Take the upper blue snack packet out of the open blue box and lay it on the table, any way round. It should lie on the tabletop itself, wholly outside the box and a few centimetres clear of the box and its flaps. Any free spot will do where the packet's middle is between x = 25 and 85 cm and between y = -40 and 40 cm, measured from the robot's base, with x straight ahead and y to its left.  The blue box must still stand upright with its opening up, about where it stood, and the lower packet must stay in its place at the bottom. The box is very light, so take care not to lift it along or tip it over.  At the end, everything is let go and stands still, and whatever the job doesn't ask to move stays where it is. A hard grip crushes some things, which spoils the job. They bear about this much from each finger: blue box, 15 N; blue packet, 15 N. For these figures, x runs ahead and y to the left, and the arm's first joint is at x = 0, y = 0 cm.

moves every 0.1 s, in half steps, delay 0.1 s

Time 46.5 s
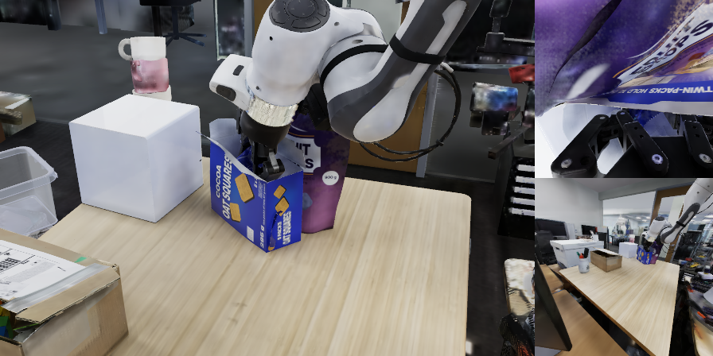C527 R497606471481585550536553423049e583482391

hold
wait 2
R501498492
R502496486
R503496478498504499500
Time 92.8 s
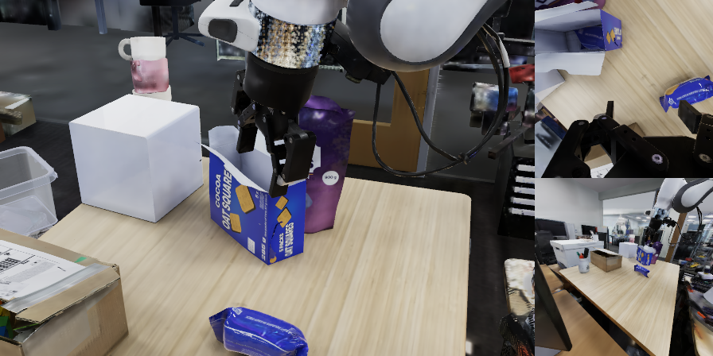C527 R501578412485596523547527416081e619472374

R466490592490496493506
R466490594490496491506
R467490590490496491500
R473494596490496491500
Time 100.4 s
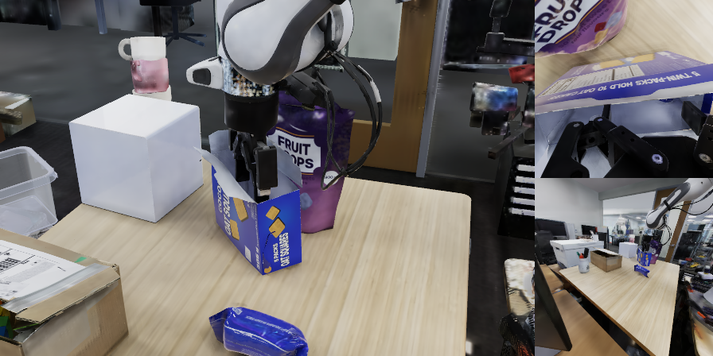C527 R498606445500600500533500406087e583481387

hold
R501496504
R501490509502500501500
R505482512
R504474514504500501500
R502452513
R501432511504500501500
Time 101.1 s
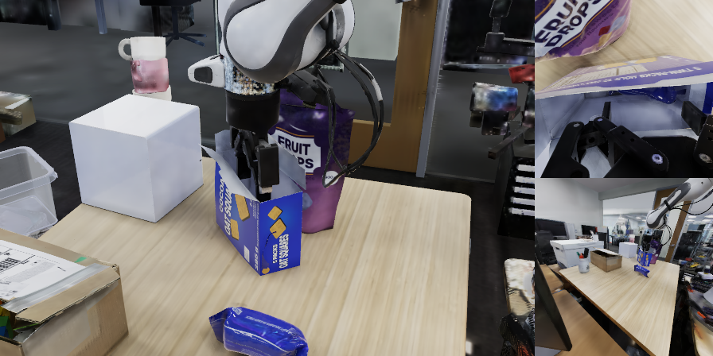C527 R499605447500600501534501406087e584480387

R499412504504500501500
R499398497
R494386487502502501500
R486380479
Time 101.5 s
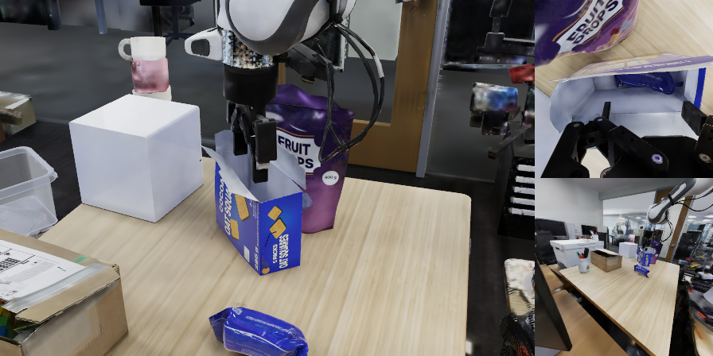C527 R497594449498600504534505406087e589478386

R479378472
R475378467
R483414474
R491450482
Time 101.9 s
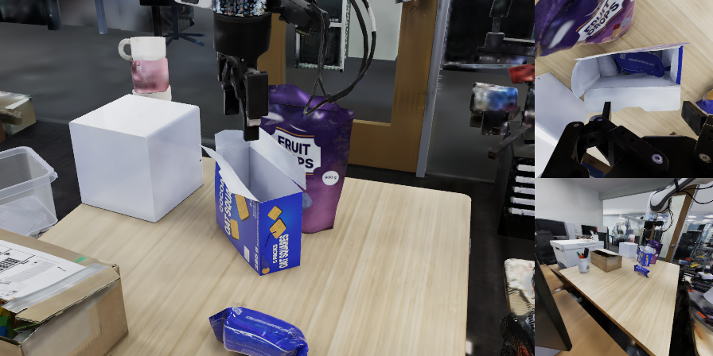C527 R494577446497600505534506406087e594476384

R501482490
R504498493
R504500493
R504500493
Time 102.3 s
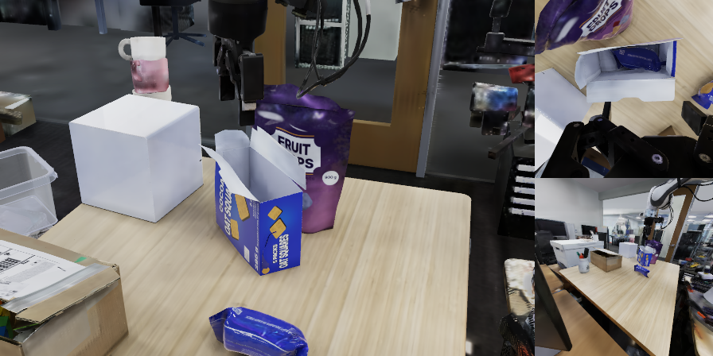C527 R493573445497600505534506406087e595476383

R502498494
R499496497
R497496501
R499498504
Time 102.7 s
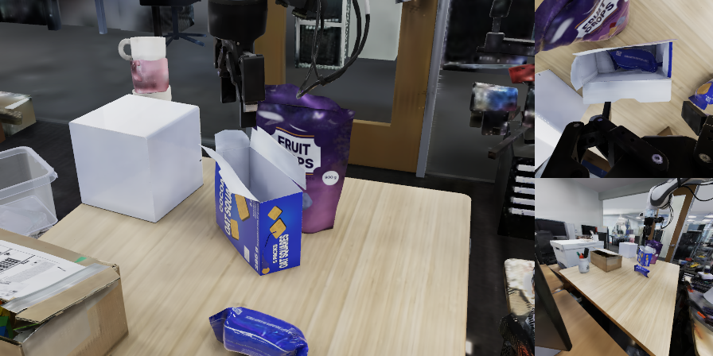C527 R493573444498600504534505406087e595476383

R499500504
hold
hold
hold
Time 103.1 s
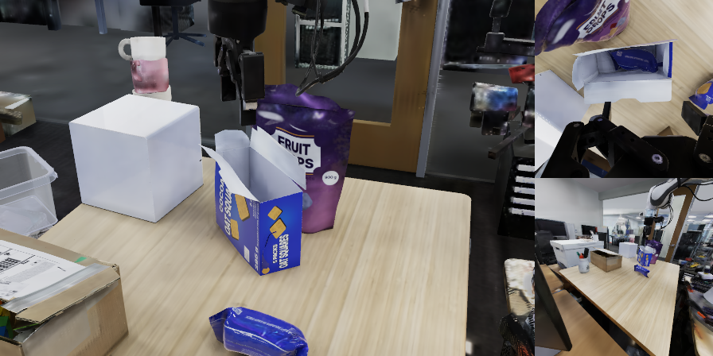C527 R494573444499600504533505406087e595476383

hold
hold
hold
hold
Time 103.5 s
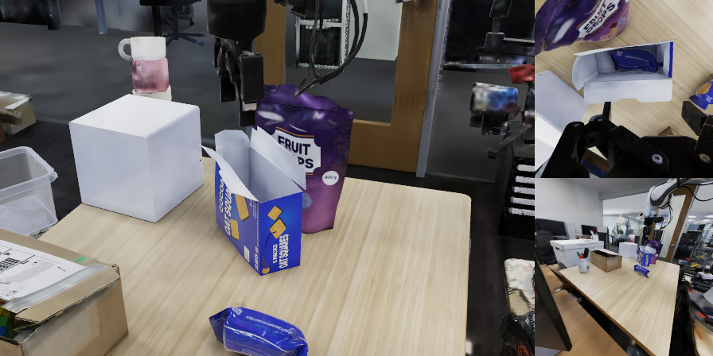C527 R493573444499600504533505406087e595476383

hold
hold
hold
hold
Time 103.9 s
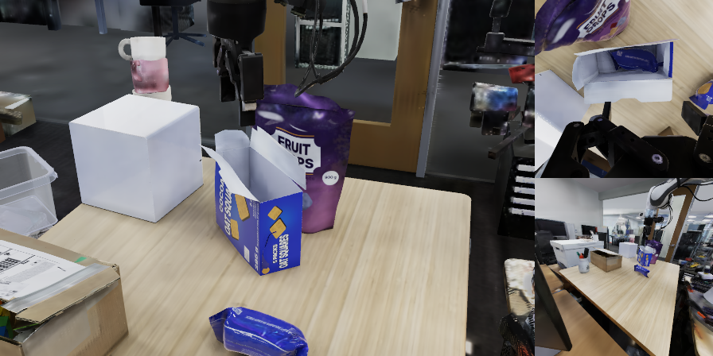C527 R493573444499600504533505406087e595476383

hold
hold
hold
hold
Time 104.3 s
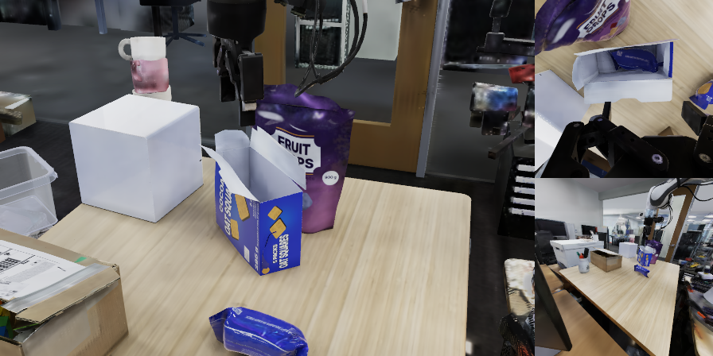C527 R493573444499600504533505406087e595476383

done
